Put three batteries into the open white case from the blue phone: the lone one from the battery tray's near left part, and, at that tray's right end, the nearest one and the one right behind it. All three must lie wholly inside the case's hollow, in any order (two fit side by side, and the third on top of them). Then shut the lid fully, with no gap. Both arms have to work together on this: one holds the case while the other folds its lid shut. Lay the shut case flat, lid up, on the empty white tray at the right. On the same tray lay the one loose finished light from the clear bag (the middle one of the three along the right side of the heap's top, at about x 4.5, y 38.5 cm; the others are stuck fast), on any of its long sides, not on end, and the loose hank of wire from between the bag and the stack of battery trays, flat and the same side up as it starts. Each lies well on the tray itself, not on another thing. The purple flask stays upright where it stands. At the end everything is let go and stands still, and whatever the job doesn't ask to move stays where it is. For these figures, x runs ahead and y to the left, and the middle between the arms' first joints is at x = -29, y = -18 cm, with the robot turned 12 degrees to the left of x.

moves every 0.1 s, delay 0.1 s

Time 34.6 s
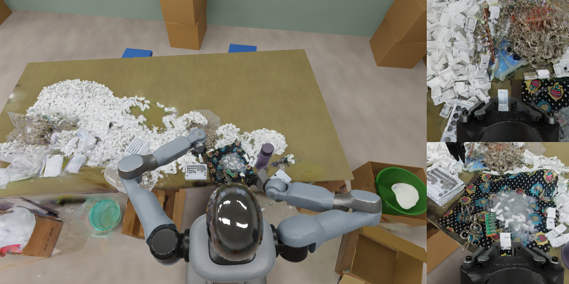C559 R541816376458574552579501562018e644720300 L474816408497599515597500525017e410716342

R524498501e506491481 L500498495500508500500e497487500
R528497499e507487476 L498497495500511500500
R538500499 L498499492500512500500
R523499500501499499500 L499499495500507500500
R524499501 L500499494500508500500e497489500
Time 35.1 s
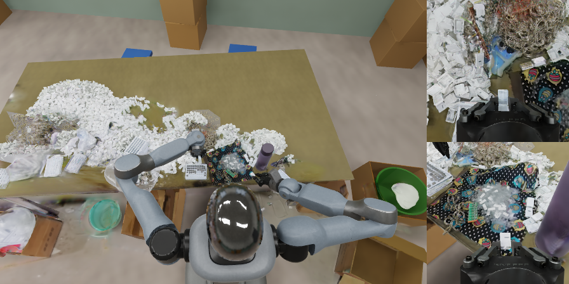C559 R556816376458574552578501562018e648712289 L474816406499599515600500508017e407712340

R528499501 L499498494500511500500e497485499
R539500503 L497498493500512501500
R524499502 L498499495501507501500
R524500504500499500500 L499500494500507500500
R528499505 L500499493500511500500e498483499
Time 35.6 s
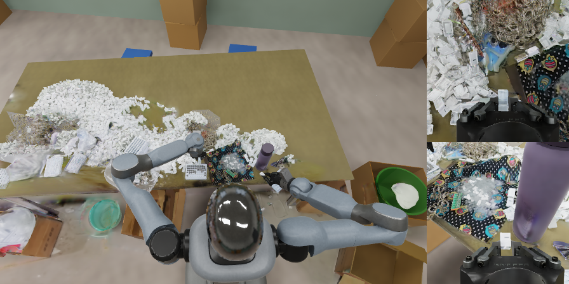C559 R569816377457575551577501563018e649707283 L474815403501599515600500491017e406708340

R540500508 L498499492500512500500e498478500
R525499506 L498498495500508500500
R524500507501499499500 L499499494500508500500
R528500508 L499499493501511500500e500483500
R539501510 L500499491500512500500e502477501
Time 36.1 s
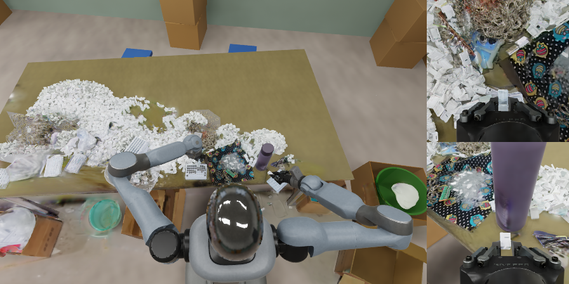C559 R581817379456575550576502565018e650704280 L474815400504599515597500475017e404703339

R525500506501499500500 L498498495500507501500
R522507504 L499499494500507501500
R525515504 L500500492500511500500e508474502
R530522501 L500499491500513500500
R519514500 L498498496501507501500
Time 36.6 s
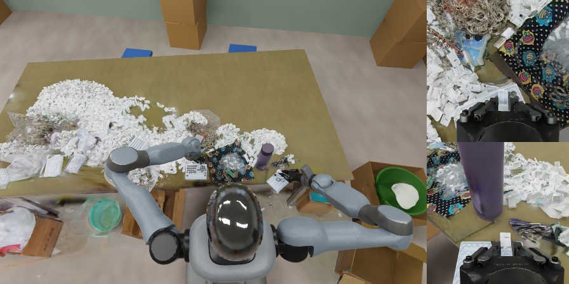C559 R597822382456574550576501565018e650704280 L475815396508599514589499455017e407692340

R506505500 L499500491500510501500
R497500500 L501500487500517500500e508477500
R496500500 L500499485500519500500
R496500499 L499499486501519500500
R496500499 L500501484500518500500e508481500
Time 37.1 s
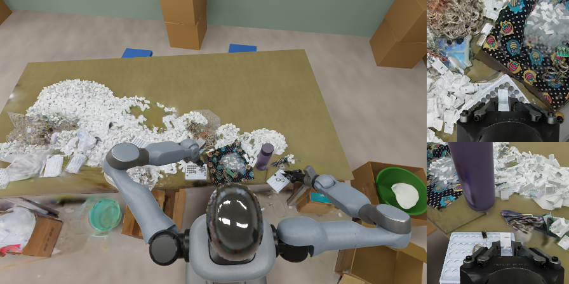C559 R601824383456574551576501565018e650705280 L475815392511599513574500432017e409683340

R497500499 L501501484499518500500e514477502
R498499500 L501499486500519501500
L500500485500518500500
L502501483500519499500e516480501
L502501484500519500500e522476503
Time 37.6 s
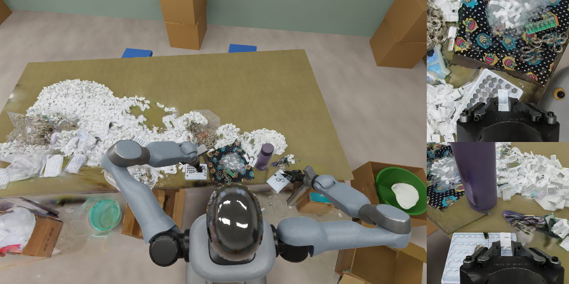C559 R601824382456574550576501565018e650705281 L477816384515599508546500411017e413676340

L500500485500519501500
L500500484500518500500
L501501484500518500500e514487501
L502501483500519500500e515487501
L501503484500519500500
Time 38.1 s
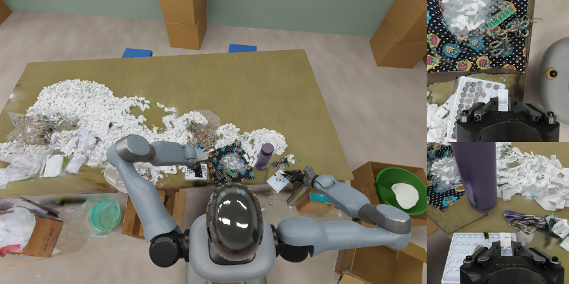C559 R601824382456574550576501565018e650705281 L478816376517599502512500401017e421669342

L501505484500518500500
L501510488500513500500
L501513492499508500500
L500513495499505500500
L500510498500504500500e498510503
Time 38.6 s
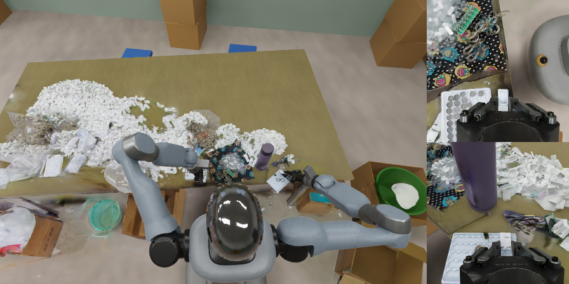C559 R601824382456574550576501565018e650705281 L479820370517598498487500401017e425669344

L500508498500503500500e496509502
L501506498500502499500
L501505499500502499500
L501505499500502500500
L500506499500502500500
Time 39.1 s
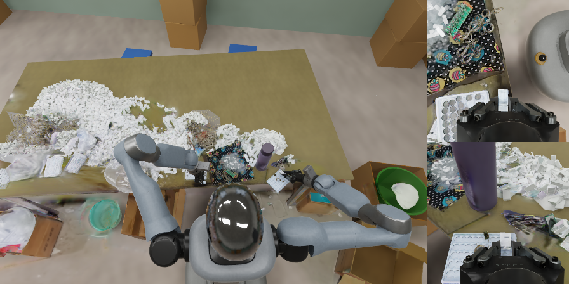C559 R601824382456574550576501565018e650705281 L480824370518598497482501402017e425672345

L500505498
L499503499
hold
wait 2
R500503500 L500502500
R500505500 L500504500
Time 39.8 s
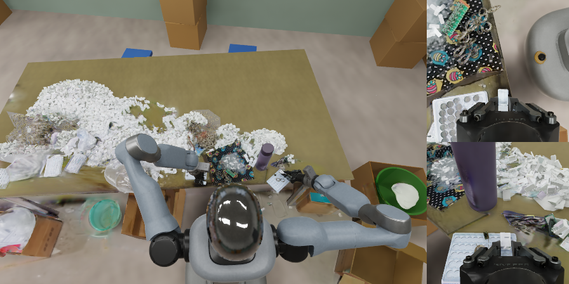C559 R601824382456574550576501565018e650705281 L480825369517598497480501402017e426673346

R500507500 L499506500
R501509498 L499506500
R501508498 L500505500
R501506498 L500504500
R501504499 L500503500
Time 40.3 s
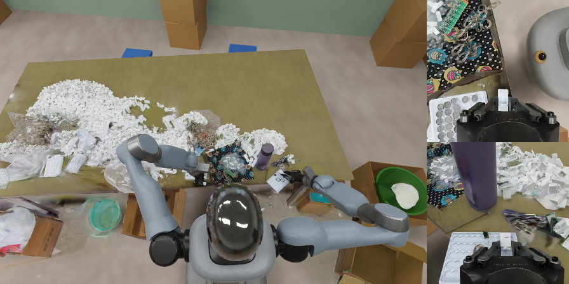C559 R600826383456574550576501565018e649706282 L480828369518598497480501402017e426675347

R501503498 L500503500e495506500
R501503498 L500504500e495507500
R500500500 L500500500
L500500500
hold
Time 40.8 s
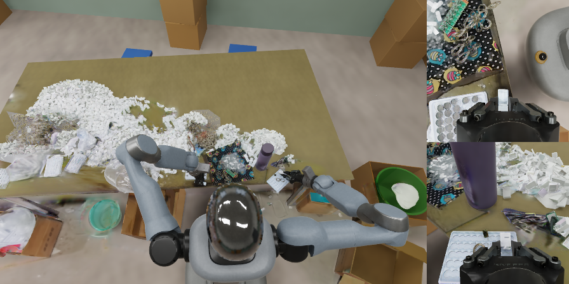C559 R600827383456574550576501565018e649706282 L480829369518598497480501402017e425677347

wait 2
L500500500
R500500500500500500514 L500500500500500500514
R500500500500500500510 L500500500500500500510
R500500500500500500507 L500499500500500500506
hold
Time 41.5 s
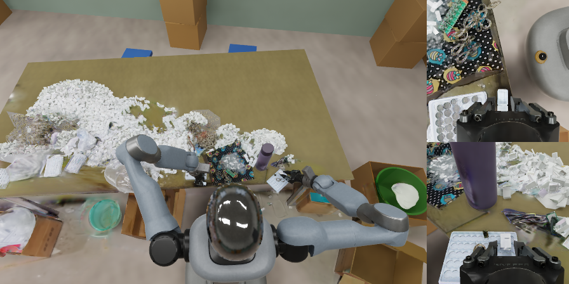C559 R600826383456574550576501565028e649706282 L480829369517598497480501402027e425676346

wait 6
R500489500 L500492500500496500500
R501477499 L500484500500492500500
R489474498502499501500 L501481501500490499500
R474479495502497502500 L501483501500488499500
R469484492502496502500 L501486501500489500500
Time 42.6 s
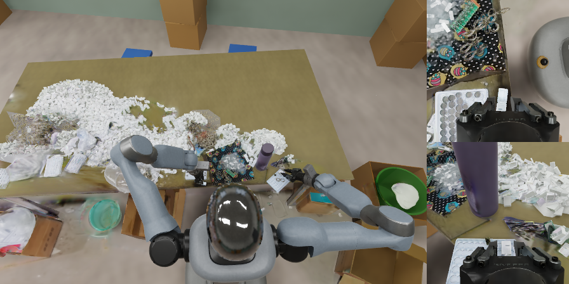C559 R597819382455573551575501566028e650703279 L479823370518598499493500400027e421673344

R470490494502496501500 L502491501500490500494
R466496493502496502500 L502495502500489500494
R462499492502496503500 L501496502500488500488
R476502492501497502500 L501498501500494500488
R476502493500497501500 L501500500500494500489e507494501
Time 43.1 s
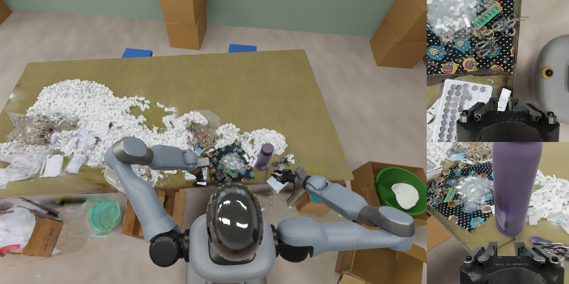C559 R582815379449570550571500571028e650703279 L480819371518598503513500401016e417672341

R470501494501496501500 L501501501500490500492e508493501
R460500492502495503500 L500500502501489500495
R476502494501497502500 L499501501500494500500
R476502494500497501500 L500501500500494500500e507495502
R470501496501496501500 L500502502500490500500e510495502
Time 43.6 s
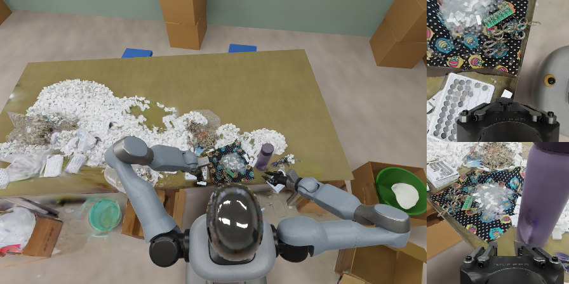C559 R569814377445567549567500575028e649706282 L480818371518598505528500404001e418671341

R460500495502495503500 L500501503500489500505
R477502495501497502500 L500501502500493500505
R477502496500497502500 L500502500500493500505
R470502499501497502500 L500502501500490500505e508497502
R461501499501495503500e496523510 L501502500500489500500e511495503
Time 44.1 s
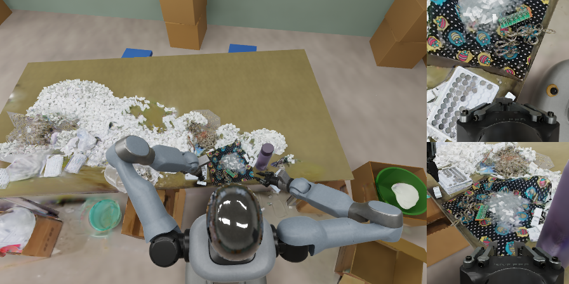C559 R554814376440564548562500578028e648711286 L480819373517598509544500410001e420670342

R477502497500497501500e497517503 L500501502500494501500
R478502498501497502500 L499502501500494500500
R469502499502496502500 L499502503500490500500
R462501500502495503500 L501502502500488500500e505500502
R478502498501496502500 L501501500500494500500e508497502
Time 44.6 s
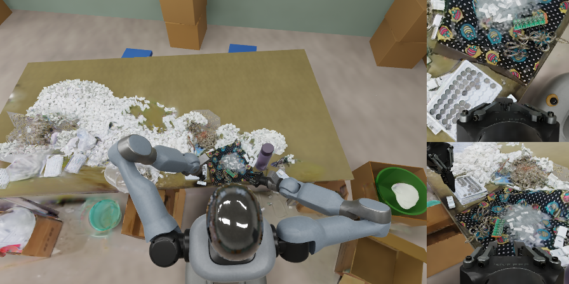C559 R538814376434560545556500583028e646720291 L480819374515598512559500420001e422670342

R479503497501496503500 L500501500500494500500
R472504496502494504500 L499501502500490500500
R463504493502492505500 L501502502500489500500
R480505496501495502500 L501502501500494500500
R480505494502494503500e494516503 L502502501500493500500
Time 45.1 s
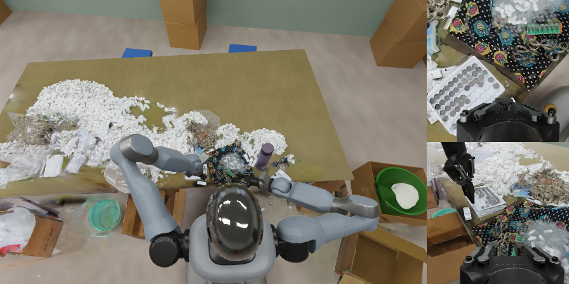C559 R525814374427555540548500588028e643727297 L480819375513598514571500429001e423670343

R472505491503491505500e491521505 L501502502500489500500
R467506489502491506500 L502502502500489499500
R474505492502492505500 L501502501500490499500
R479505492501493505500 L500502501500491500500
R484506493501494504500 L501501500500493500500
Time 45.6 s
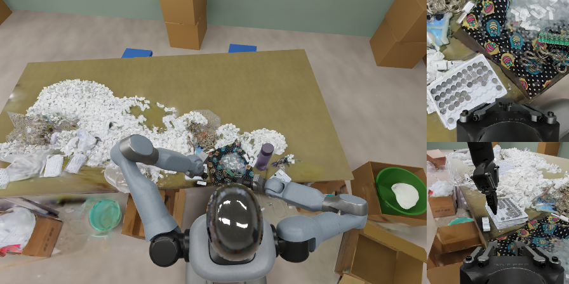C559 R510815370416545530534499594028e638736301 L480820376511598516583500444001e422672344

R487506493501495503500 L501501500500495500500
R489505494500496502500 L501502500500496500500
R491504495500497502500 L501502500500497500500
R494503497 L501501500500498500500
R498504497 L501501502501491500500
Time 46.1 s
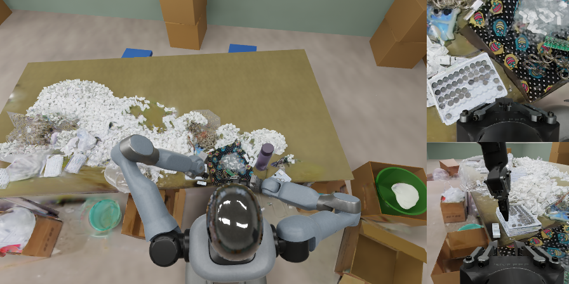C559 R504816367412540525527500596028e635740304 L481820376510598517587500451001e422673344

R499503497 L501502503501484500500
R500503498 L502503502500483500500
R500502498 L502503503500483500500
R500502498 L502502504500483500500e488521502
R500502498 L502502504500483500500e483527501
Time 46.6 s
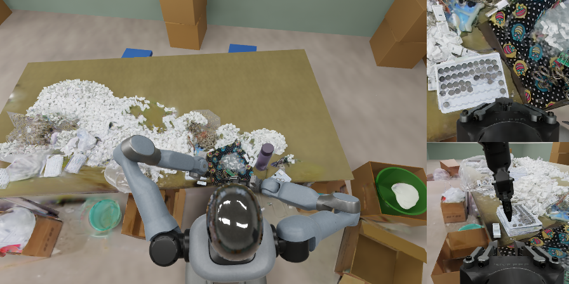C559 R503816367412540525527500596028e635740304 L481821378504598520598500478001e422676345

R500502498 L502503503500486499500
L502502502500490500500
L500502502500495500500e491514499
L501501501e491513499
L499502499
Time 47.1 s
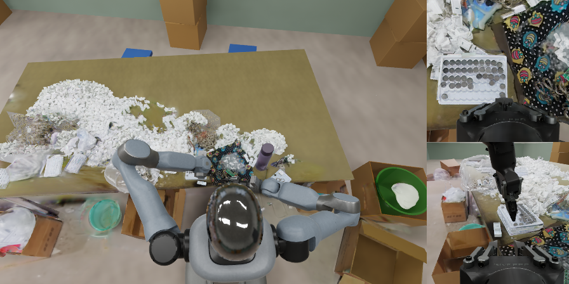C559 R503817367412540524527500596028e635740304 L481821379501598521600500496001e417684345

hold
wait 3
L500502502
L500504504
L501505504e491519499
L501503502e487522497
